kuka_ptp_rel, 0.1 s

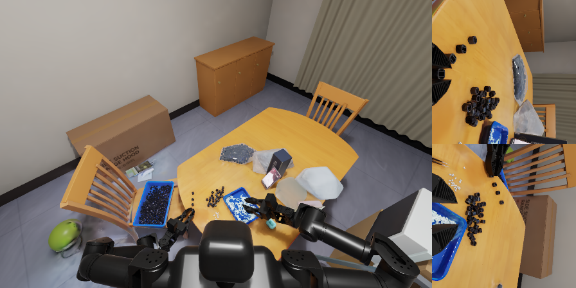R joints -47 -98 64 -147 -71 11 8, 343 -129 174, 46 76 -47, 86 -52 0, 26. L joints -51 77 -116 -119 42 -36 34, 362 182 22, 84 -50 -22, -51 -86 0, 14. Camera -62 22 1109, 67 1 -75, 0 -100 -1

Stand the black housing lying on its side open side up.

R: GRIP(26.5)
L: PTP_REL {A1 0.07, A2 -0.10, A3 -0.01, A4 0.18, A5 -0.06, A6 -0.14, A7 0.02}
L: GRIP(9.6)
